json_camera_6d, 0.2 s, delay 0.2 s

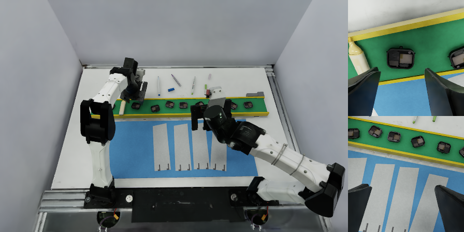R 126 -1 833, -19 -48 86, 98 -16 12, 89. L -196 -76 1070, 7 23 97, 98 16 -11, 66. Camera 962, -1 -52 -86
{"right": {"position": [0.126, -0.001, 0.833], "rotation": [-0.080, -0.863, -0.499, 0.979, -0.161, 0.122], "gripper": 0.089}, "left": {"position": [-0.196, -0.076, 1.070], "rotation": [0.184, -0.960, 0.211, 0.981, 0.165, -0.106], "gripper": 0.066}}

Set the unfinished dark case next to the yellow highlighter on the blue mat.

{"right": {"position": [0.126, -0.001, 0.833], "rotation": [-0.080, -0.863, -0.499, 0.979, -0.161, 0.122], "gripper": 0.089}, "left": {"position": [-0.199, -0.075, 1.083], "rotation": [0.195, -0.961, 0.196, 0.978, 0.176, -0.110], "gripper": 0.065}}
